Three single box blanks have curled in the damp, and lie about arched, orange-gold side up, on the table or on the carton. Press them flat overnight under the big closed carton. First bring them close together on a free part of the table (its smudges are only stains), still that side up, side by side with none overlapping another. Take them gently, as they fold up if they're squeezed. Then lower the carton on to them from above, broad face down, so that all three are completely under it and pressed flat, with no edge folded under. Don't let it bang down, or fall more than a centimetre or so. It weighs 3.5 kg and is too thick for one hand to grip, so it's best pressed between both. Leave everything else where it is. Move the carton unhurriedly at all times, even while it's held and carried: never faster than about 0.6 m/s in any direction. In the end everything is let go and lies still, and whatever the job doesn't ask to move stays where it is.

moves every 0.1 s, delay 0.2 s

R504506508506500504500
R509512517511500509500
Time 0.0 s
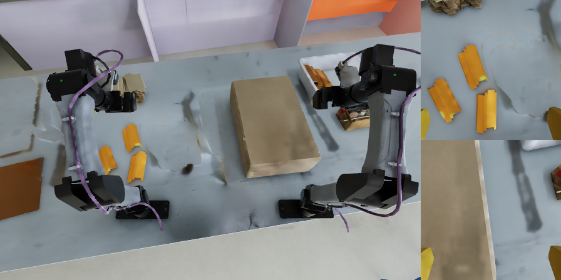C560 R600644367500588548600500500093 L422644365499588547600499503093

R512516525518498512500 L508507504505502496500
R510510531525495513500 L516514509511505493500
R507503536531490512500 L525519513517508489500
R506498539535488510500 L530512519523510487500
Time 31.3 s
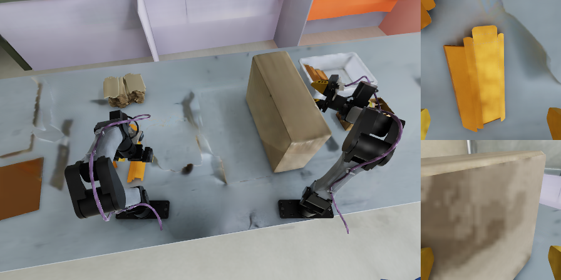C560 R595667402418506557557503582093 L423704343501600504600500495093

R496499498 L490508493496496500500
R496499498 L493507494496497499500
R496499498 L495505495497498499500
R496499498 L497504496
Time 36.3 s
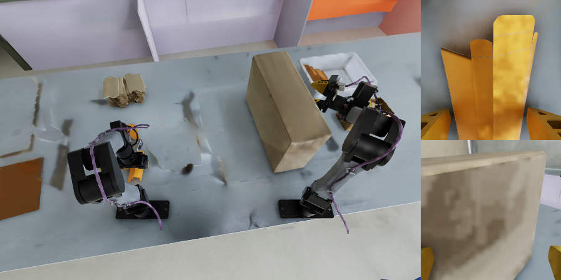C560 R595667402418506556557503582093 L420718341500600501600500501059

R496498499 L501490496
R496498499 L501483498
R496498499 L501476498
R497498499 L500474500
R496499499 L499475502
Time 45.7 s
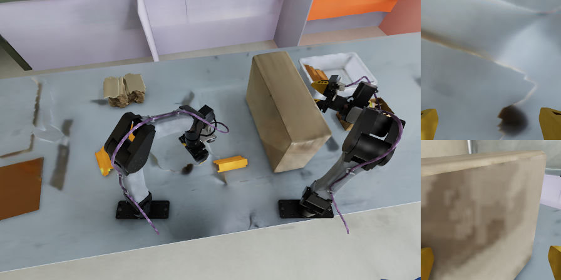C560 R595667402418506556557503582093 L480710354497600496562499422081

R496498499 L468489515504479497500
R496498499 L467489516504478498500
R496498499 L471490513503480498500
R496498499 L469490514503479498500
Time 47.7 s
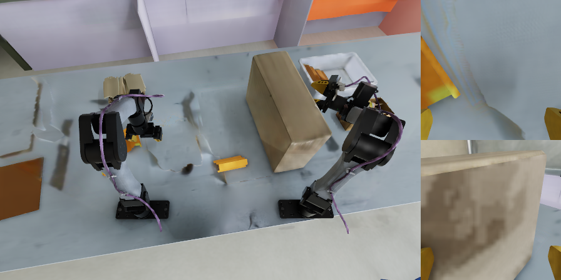C560 R595667402418506556557503582093 L428709370500600498600500503089

R496498499 L467492515501482500500
R496498499 L473493512501485499500
R496498499 L478493508500487499500
R496498499 L482493506499489499500
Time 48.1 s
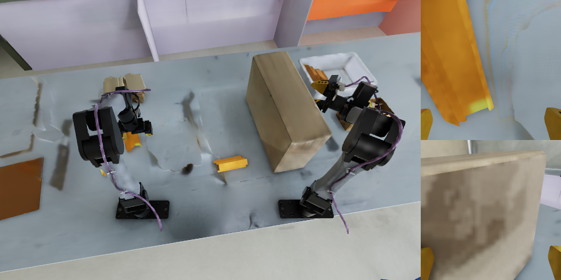C560 R595667402418506556557503582093 L417709374500600500598500519089

R496498499 L484493506499490499500
R496498499 L486493505499490499500
R496498499 L487494503499491499500
R496498499 L488494503499491499500
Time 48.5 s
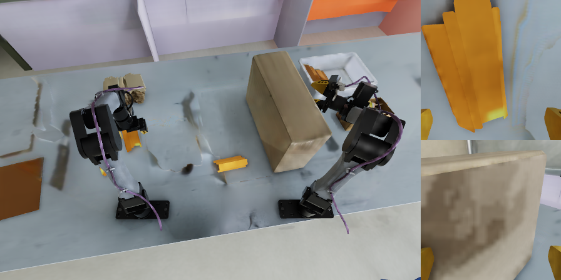C560 R595667402418506556557503582093 L412709376500600500596500526089

R496498499 L488494503499492499500
R496498499 L488493504500492500500
R496498499 L490493503500493500500
R496498499 L492493502500493499500
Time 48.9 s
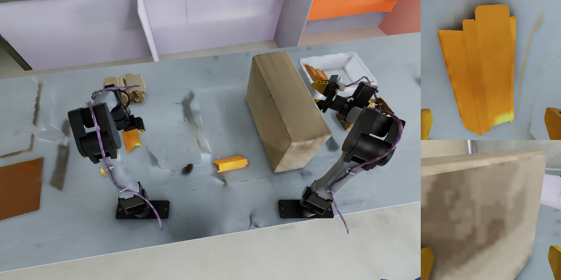C560 R595667402418506556557503582093 L409709377500600500595500531089

R496498499 L494493502500494499500
R496498499 L495494502499495499500
R496498499 L496494501499495499500
R496498499 L496494501499495499500
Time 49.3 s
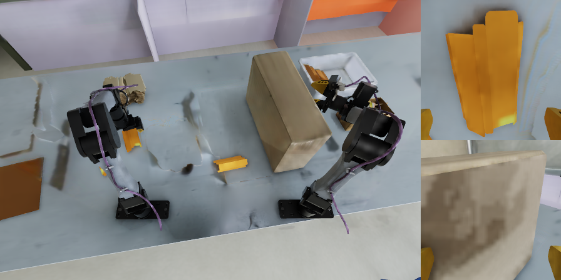C560 R595667402418506556557503582093 L408709377500600500595500533089

R496498499 L497495500500496499500
R496498499 L498497499
R496498499
R496498499
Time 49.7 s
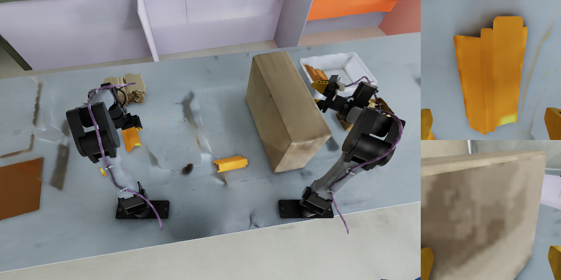C560 R595667402418506556557503582093 L407707378500600500593500536089

R496498499 L501499501
R496498499
R496498499
R496498499
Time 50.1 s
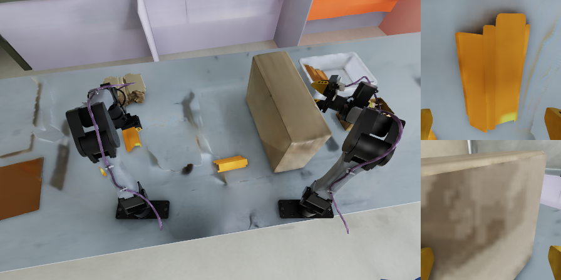C560 R595667402418506556557503582093 L407707377500600499593500537089

R496498499 L501509500
R496498499 L502517499
R496498499 L502521499
R496498499 L502525498
R496498499 L502524499
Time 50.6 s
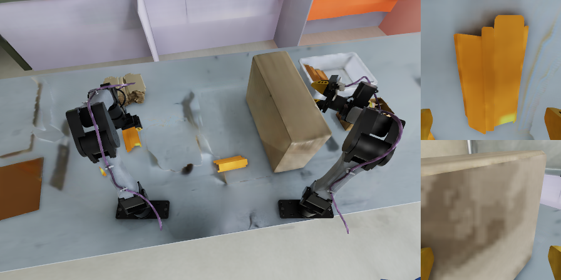C560 R595667402418506556557503582093 L407708377501600499593500537089

R496498499 L502521500
R496498499 L502516501
R496498499 L502515501
R496498499 L502514500
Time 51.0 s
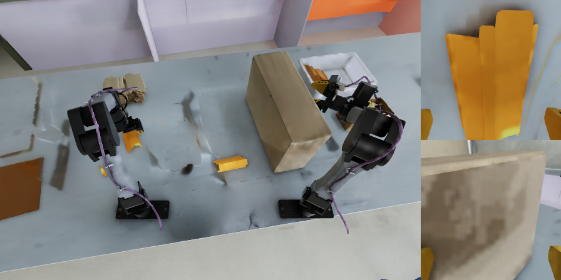C560 R595667402418506556557503582093 L407713377501600499593500537089

R496498499 L502515498
R496498499 L502514498
R496498499 L502514498
R496498499 L502513498
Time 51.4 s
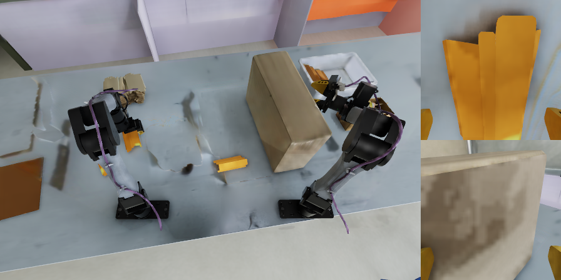C560 R595667402418506556557503582093 L407715377501600499593500537089

R496498499 L503513497
R496498499 L503514497
R496498499 L503512497
R496498499 L502511498
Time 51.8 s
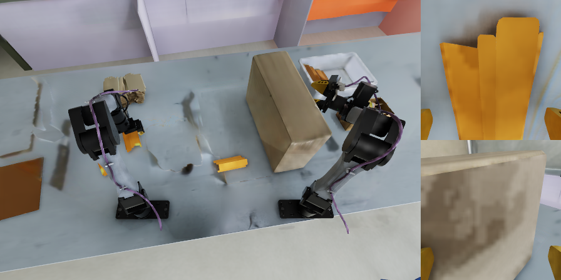C560 R595667402418506556557503582093 L407716378501600500593500537089

R496498499 L502510498
R496498499 L503509497
R496498499 L503509497
R496498499 L503509497
R496498499 L502507498
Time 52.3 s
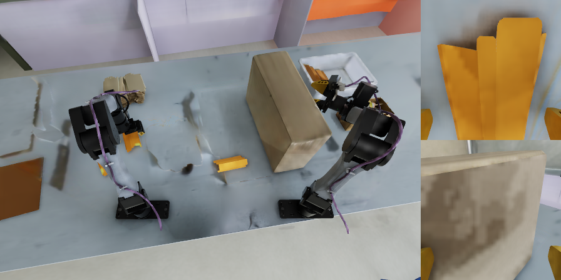C560 R595667402418506556557503582093 L407717378501600500593500537089

R496498499 L501504500
R496498499 L501503500
R496498499 L501503500
R496498499 L500503500499500502500
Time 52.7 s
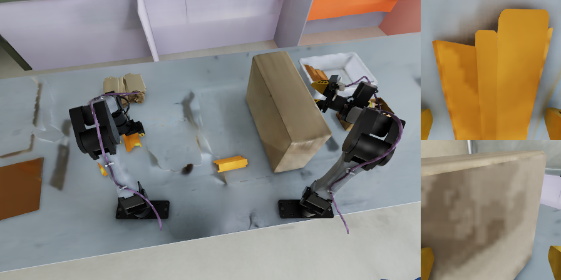C560 R595667402418506556557503582093 L407718377501600499593500537089

R496498499 L500503500499500503500
R496498499 L500504500499500503490
R496498499 L500505500499501503490
R496498499 L500505499499501502488
R496498499 L499506499499501502493
R496498499 L499506498499501502490
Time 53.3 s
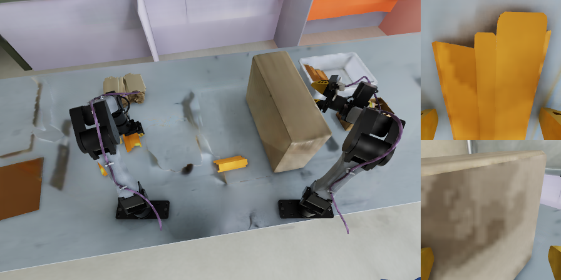C560 R595667402418506556557503582093 L407718377501600500593500538078

R496498499 L500507498498501502493
R496498499 L500507498498501502490
R496498499 L500508497498501502493
R497498499 L500506497498501502500
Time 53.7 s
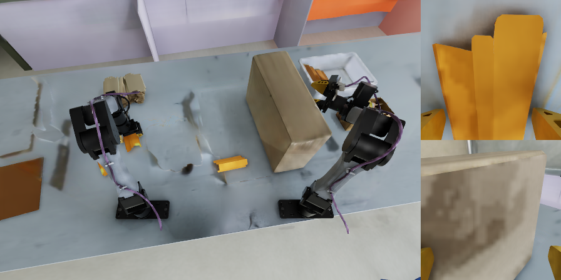C560 R595667402418506556556503582093 L407718378500600500593500538066

R496498499 L500505497498501502500
R496498499 L500497496498501502500
R496498499 L500488497498501502500
R496498499 L500481497498501502500
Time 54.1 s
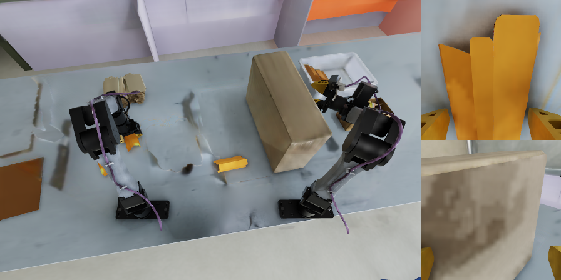C560 R595667402418506556556503582093 L407718378500600500593500538061

R497498499 L500474497498501502500
R496498499 L499472499
R496498499 L499471501
R497498499 L499475500501501503500
R496498499 L499477501501501503500
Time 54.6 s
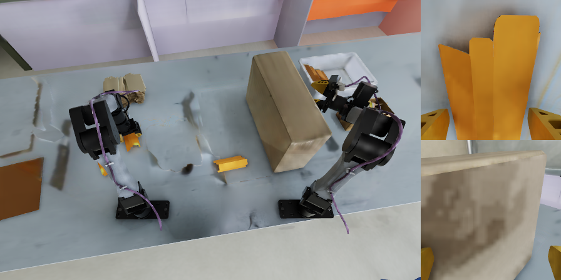C560 R595667402418506556556503582093 L407716377501600497593500538061

R497498499 L498479502502501503500
R496498499 L498479503502501503500
R496498499 L498480503503501504500
R496498499 L498480503503501504500
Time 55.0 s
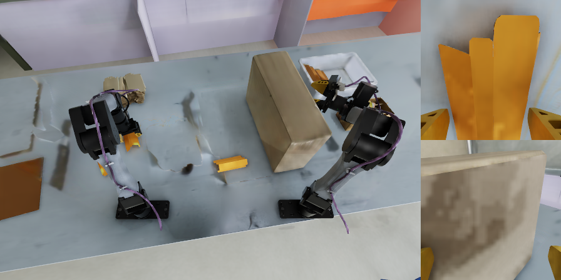C560 R595667402418506556556503582093 L408715376502600496593500538061

R496498499 L498482503503501503500
R496498499 L497488502502500503500
R496498499 L498496500
R496498499 L499501498
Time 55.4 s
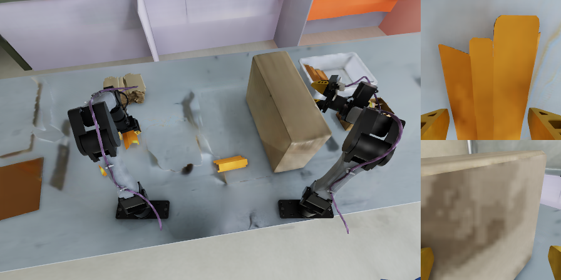C560 R595667402418506556556503582093 L407711377500600499593501537061

R497498499 L500502498
R496498499 L500502499
R496498499 L500502499
R496498499 L501502499
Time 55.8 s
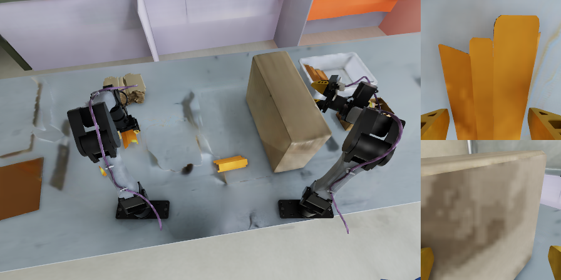C560 R595667402418506556556503582093 L407710377498600499593502537061

R497498499 L501502499
R497498499 L501502499
R496498499 L500502499
R496498499 L500502499
R496498499 L500502499
R496498499 L500502500
R497498499 L501502499
R497498499
R496498499
R496498499
R496498499
R497498499
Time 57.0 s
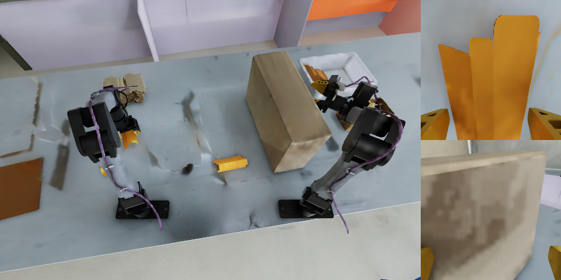C560 R595667402418506556556503582092 L407710376498600498593502537061

R496498499 L509493501500505500500
R496498499 L519486500500509499500
R496498499 L532486498500516499500
R496498499 L540488494500521499500
R496498499 L532493492499518499500
R496498499 L533497490497519499500
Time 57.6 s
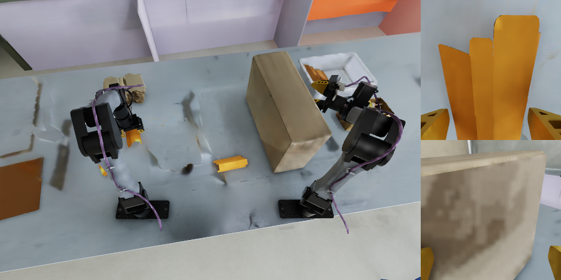C560 R595667402418506556556503582092 L413708378498600500596502529061

R496498499 L534498491498521499500
R496498499 L526498491498517499500
R496498499 L531497492499519499500
R496498499 L534496494499521499500
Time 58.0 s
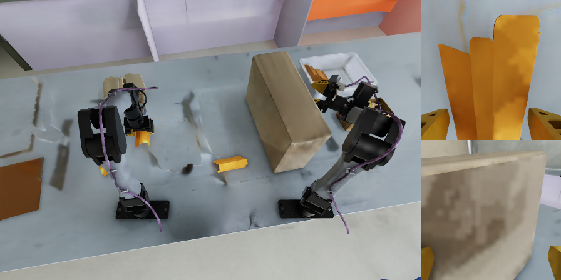C560 R595667402418506556556503582092 L425707376498600499599502511061

R496498499 L526497494499517499500
R496498499 L531497494499520499500
R496498499 L533498493499521499500
R496498499 L525497494499517499500
